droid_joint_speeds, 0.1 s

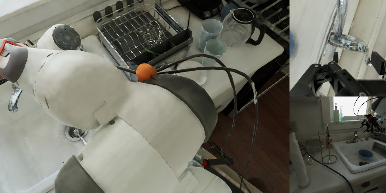R joints -6 12 1 -120 60 168 20, 702 -87 181, 67 12 -73, 72 12 68, 55. Camera 106 34 816, 28 -36 -89, -78 -63 0

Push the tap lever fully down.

[-0.01, 0.00, 0.01, -0.02, 0.00, 0.00, 0.00, 0.34]
